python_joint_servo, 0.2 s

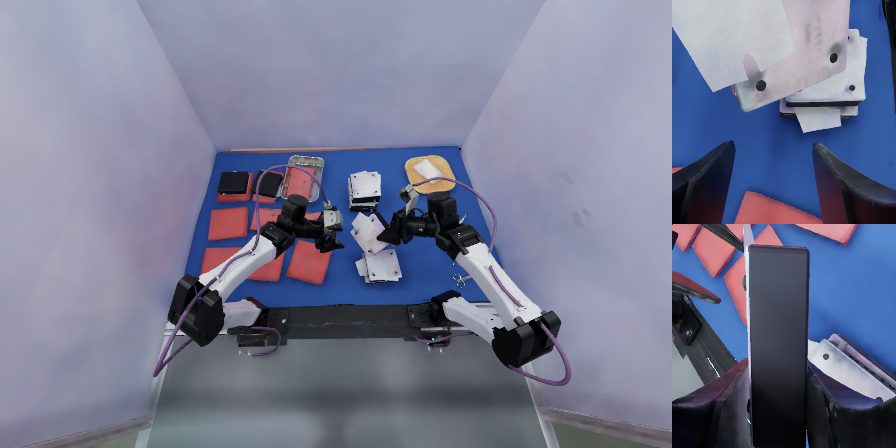R joints 19 57 50 -30 -39 14, 216 -111 218, 37 80 -48, 57 -60 -56, 32. L joints -34 73 49 -9 46 26, 225 19 189, 8 -92 -38, -100 -9 -1, 55. Camera -140 45 955, 47 -1 -88, -4 -100 0
right.servo_j([0.335, 0.993, 0.867, -0.525, -0.683, 0.236])
right.gripper.move(0.032)
left.servo_j([-0.590, 1.275, 0.860, -0.159, 0.798, 0.452])
left.gripper.move(0.055)

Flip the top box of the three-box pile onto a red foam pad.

right.servo_j([0.315, 1.105, 0.966, -0.408, -0.842, 0.017])
right.gripper.move(0.016)
left.servo_j([-0.486, 1.299, 1.077, -0.521, 0.902, 0.628])
left.gripper.move(0.058)
